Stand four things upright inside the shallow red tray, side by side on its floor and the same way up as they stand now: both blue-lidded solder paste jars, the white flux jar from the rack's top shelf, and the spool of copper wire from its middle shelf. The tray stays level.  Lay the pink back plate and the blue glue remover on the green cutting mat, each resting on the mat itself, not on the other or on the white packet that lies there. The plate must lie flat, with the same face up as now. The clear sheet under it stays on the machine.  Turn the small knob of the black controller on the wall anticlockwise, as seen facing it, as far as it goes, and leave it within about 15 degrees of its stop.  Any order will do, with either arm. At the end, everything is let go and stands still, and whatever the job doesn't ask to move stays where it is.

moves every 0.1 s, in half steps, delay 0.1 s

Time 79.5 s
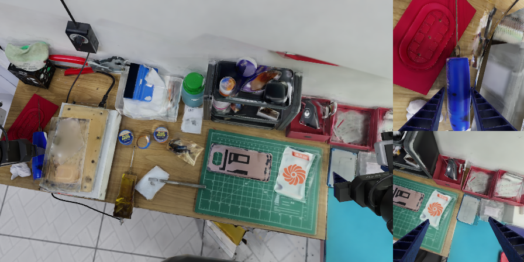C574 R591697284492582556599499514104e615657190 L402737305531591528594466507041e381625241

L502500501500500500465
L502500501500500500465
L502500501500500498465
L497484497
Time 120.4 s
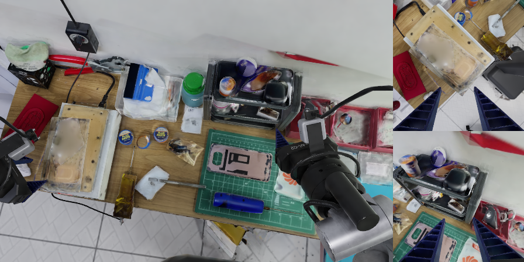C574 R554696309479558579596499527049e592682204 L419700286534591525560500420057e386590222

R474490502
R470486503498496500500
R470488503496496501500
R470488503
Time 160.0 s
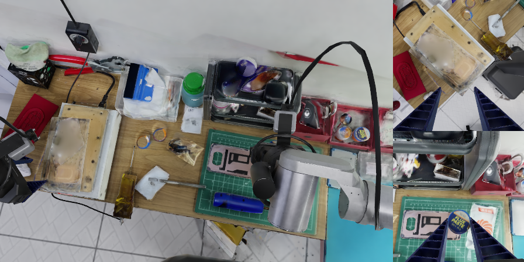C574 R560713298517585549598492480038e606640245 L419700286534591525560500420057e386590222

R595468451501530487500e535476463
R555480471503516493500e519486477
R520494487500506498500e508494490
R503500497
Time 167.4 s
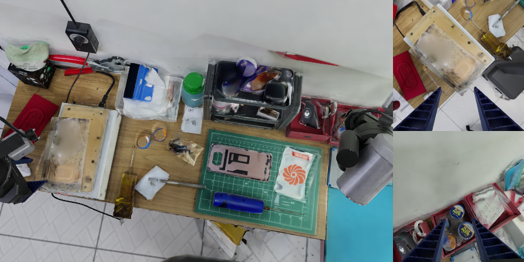C574 R611713319541568560582500443046e617642227 L419700286534591525560500420057e386590222

done
